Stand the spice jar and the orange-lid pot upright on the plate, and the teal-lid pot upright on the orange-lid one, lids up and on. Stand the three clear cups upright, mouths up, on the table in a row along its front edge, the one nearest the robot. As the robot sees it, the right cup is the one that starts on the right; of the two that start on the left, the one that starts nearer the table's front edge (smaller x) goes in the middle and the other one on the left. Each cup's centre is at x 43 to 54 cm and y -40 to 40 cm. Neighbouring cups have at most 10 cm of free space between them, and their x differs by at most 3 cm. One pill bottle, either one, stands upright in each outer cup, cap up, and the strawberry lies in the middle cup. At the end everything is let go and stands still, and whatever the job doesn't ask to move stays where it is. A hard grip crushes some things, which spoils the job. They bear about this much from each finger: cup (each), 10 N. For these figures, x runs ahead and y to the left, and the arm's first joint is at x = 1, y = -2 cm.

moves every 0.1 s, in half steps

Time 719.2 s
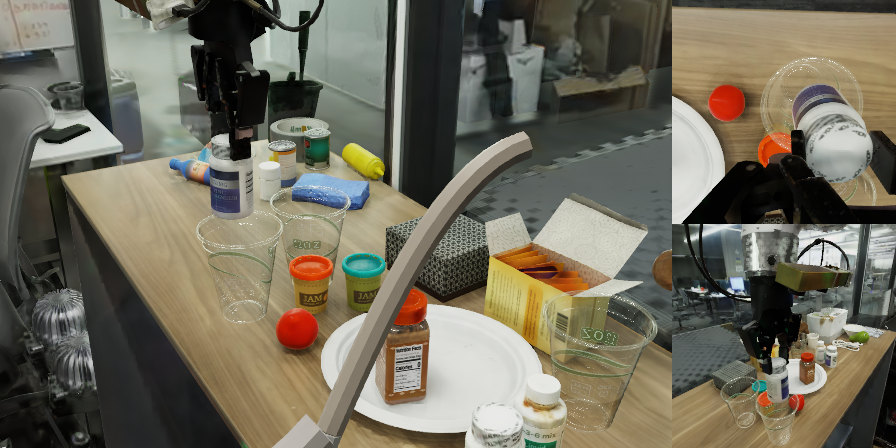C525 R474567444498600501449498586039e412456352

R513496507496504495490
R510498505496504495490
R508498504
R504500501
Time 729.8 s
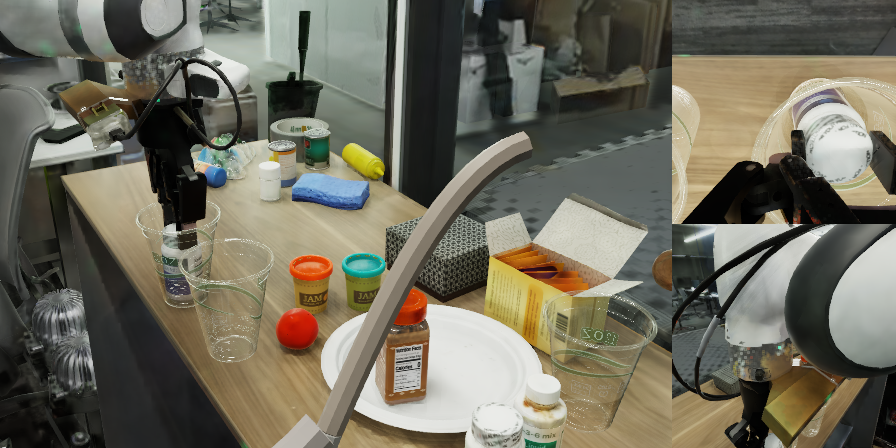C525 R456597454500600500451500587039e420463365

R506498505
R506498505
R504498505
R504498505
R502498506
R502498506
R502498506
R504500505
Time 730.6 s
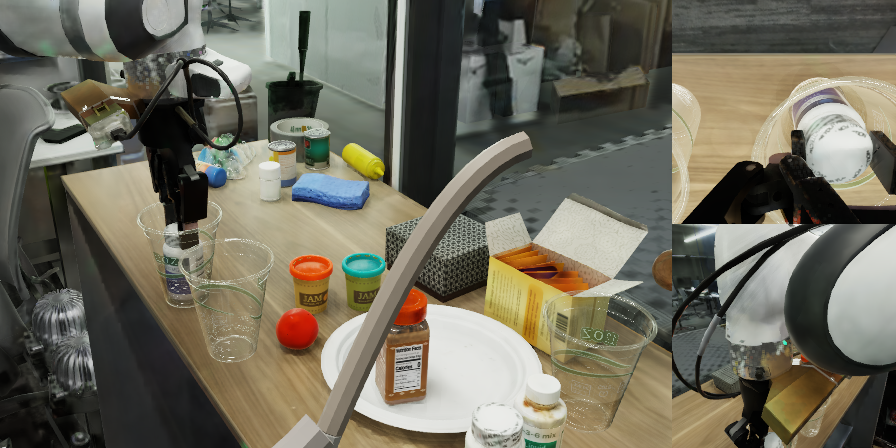C525 R457597454500600500451500587039e421462365

R503500503
hold
hold
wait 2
R500502500498498501514
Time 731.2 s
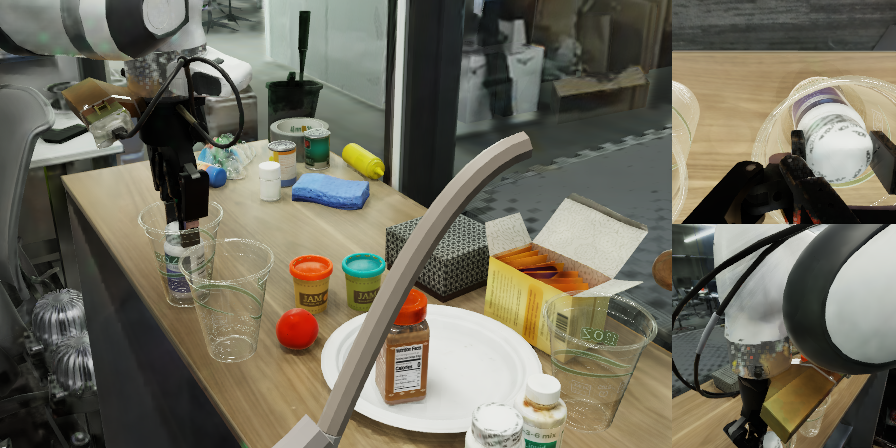C525 R457596454500600500451500587039e421463365

R500502500498498501508
R500502500498500501508
hold
hold
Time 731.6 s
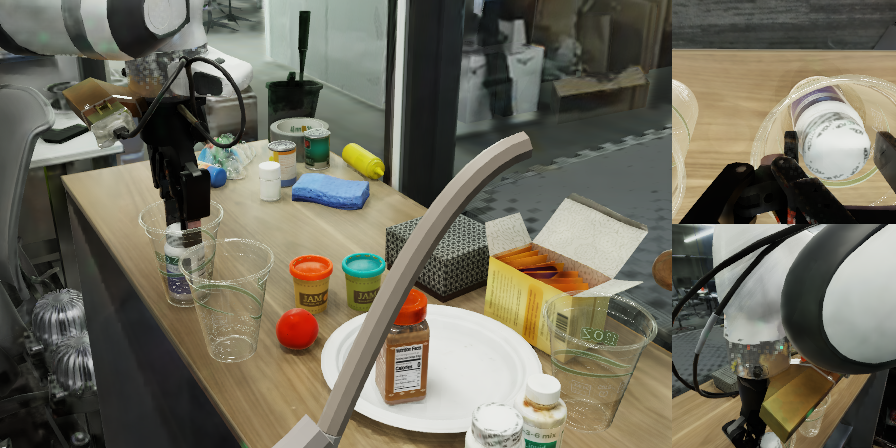C525 R457596454500600500451500587047e421463365

hold
hold
hold
hold
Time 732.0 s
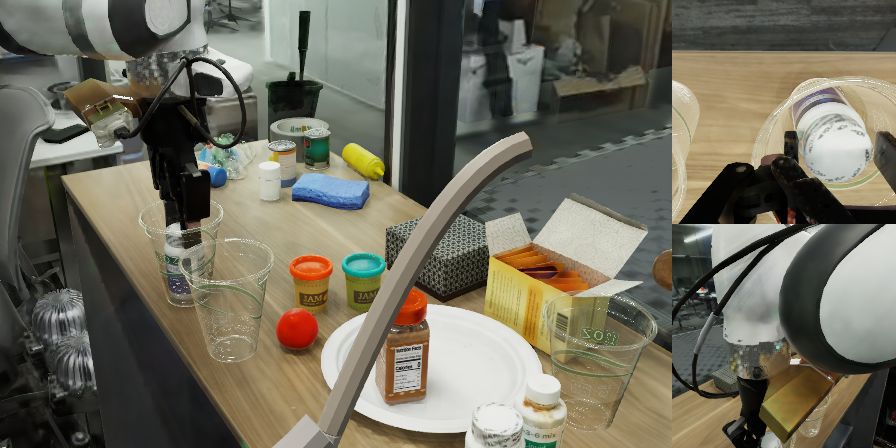C525 R457597454500600499451500587047e421463365

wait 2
R500480500
R500460500
R506438498
R509420495
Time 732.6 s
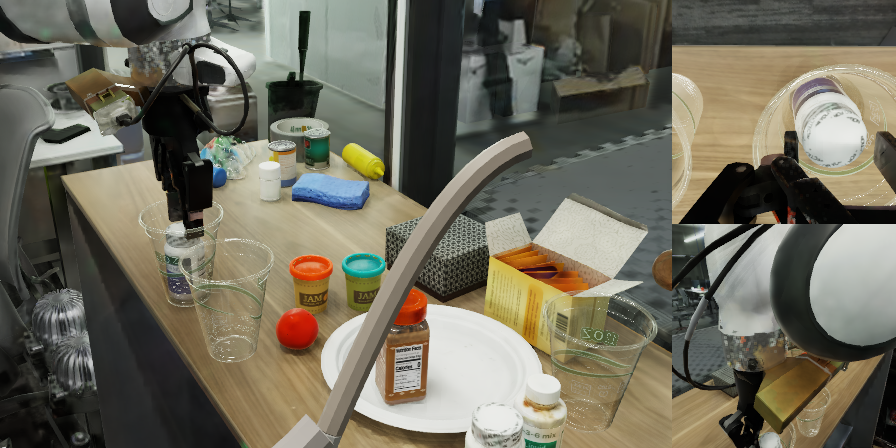C525 R458593455500600499451501587047e420462364

R529418491
R548424485
R567448481
R579472477
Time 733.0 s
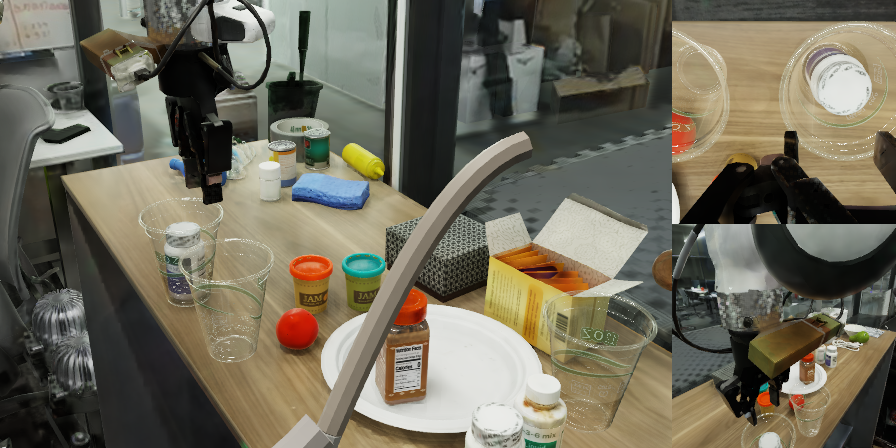C525 R466583453501600499451502587047e418460361

R585496477
R586514481
R584530488
R584540493
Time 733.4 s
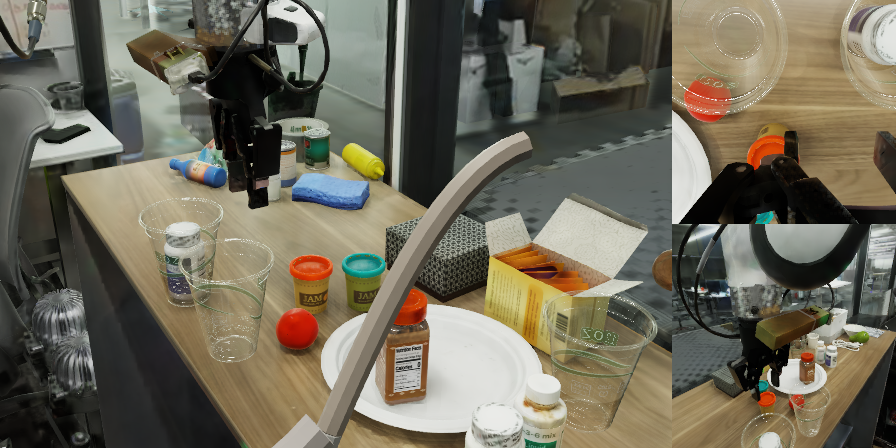C525 R479583450500600499452501588047e423462361

R558532498
R554534500
R551534501
R551532501
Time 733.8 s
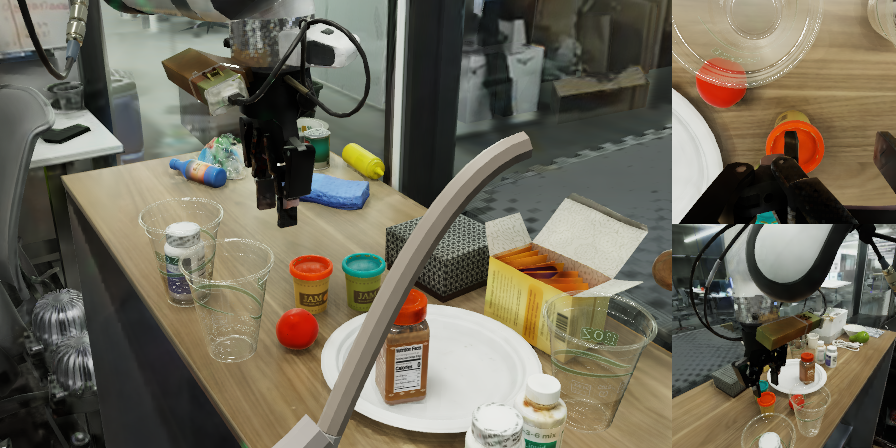C525 R486588448498600498452501588047e428465363

R542526501
R539526503503496497500
R533526504503496495500
R530524503505496494500
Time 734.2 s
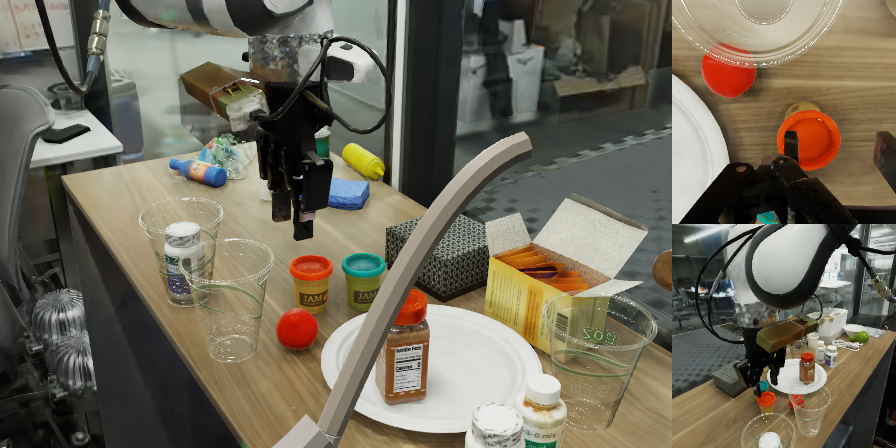C525 R489592448498600498452501588047e431467364

R528524504503496495500
R526522502503498495500
R526520502503498495500
R526520502503498495500
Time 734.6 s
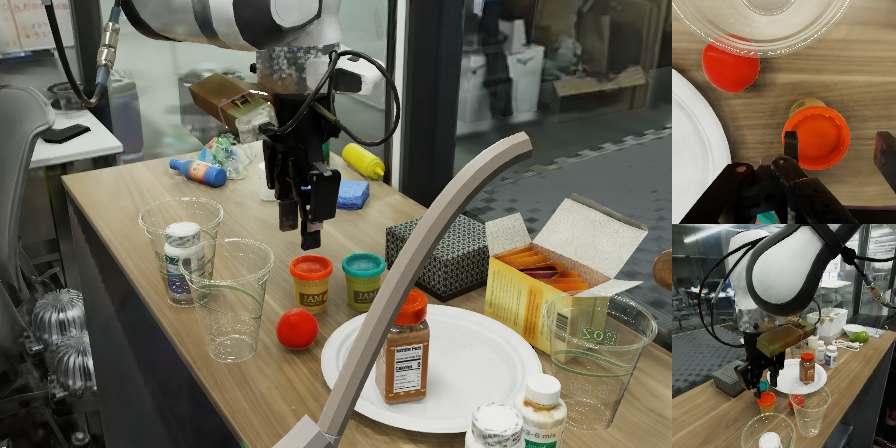C525 R491595448498600498452501588047e433468365

R526518502503498495500
R521514502503498495500
R520508502503496497500
R516506503503496497500
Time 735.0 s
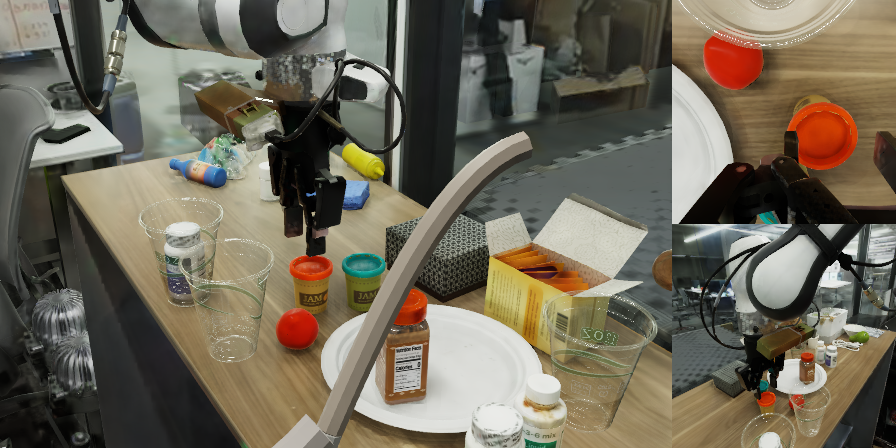C525 R493596448498600498452501588047e434469366

R516504503503496495500
R513504502503498495500
R511504503503498495500
R509504501
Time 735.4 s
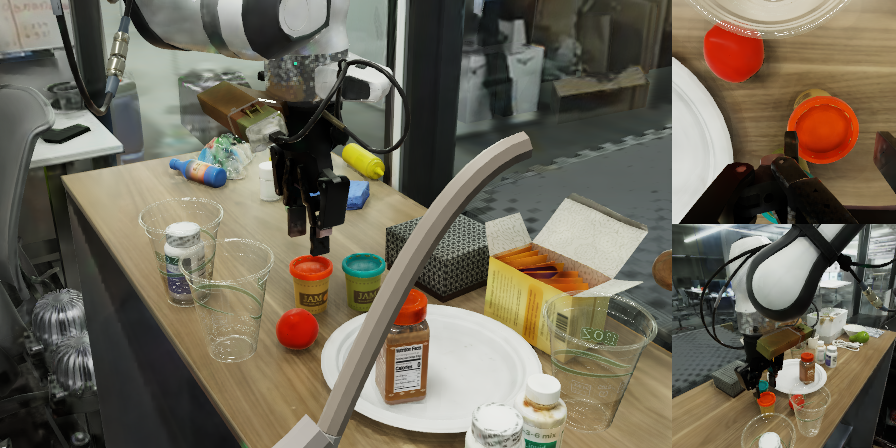C525 R494596448499600499451501587047e434470366

R506502498
R503502497
hold
hold
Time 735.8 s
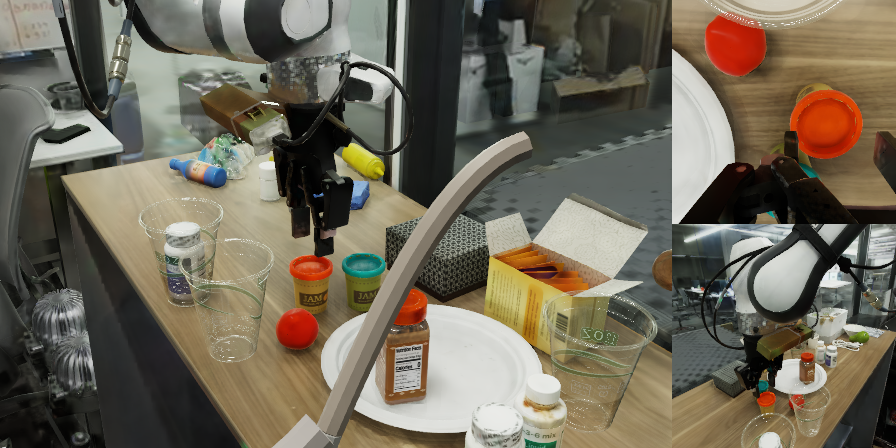C525 R495597448500600499451501587047e435470366

hold
R497500497
R497500497
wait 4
R499512498500500500520
R497524499500500500520
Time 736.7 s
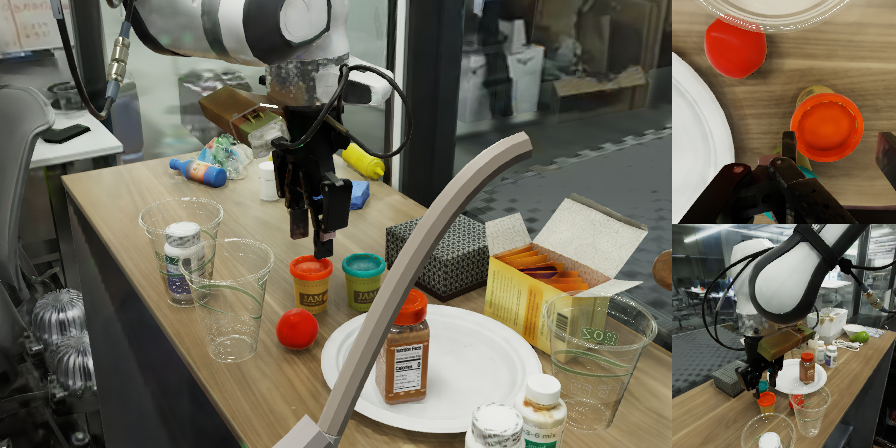C525 R494597448500600499451501587053e435470366

R497530499500500500518
R500534500500500500509
R501534504
R502530506
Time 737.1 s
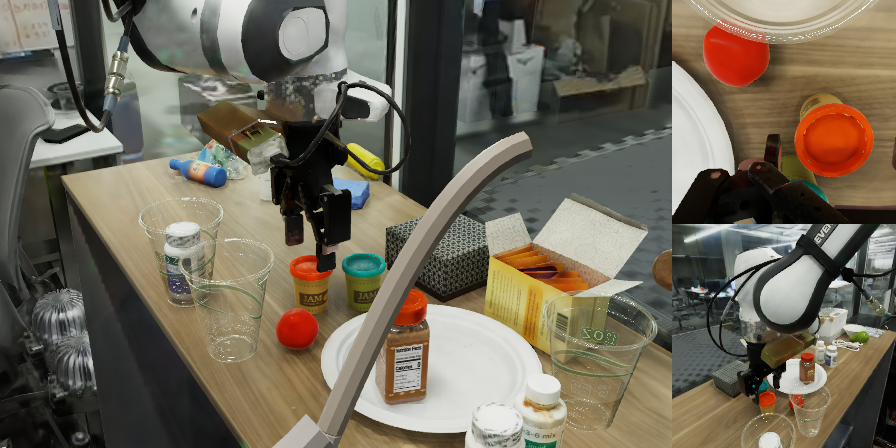C525 R494601447500600500450500587067e436471367

R502528506
R502526506
R502526506
R502524506
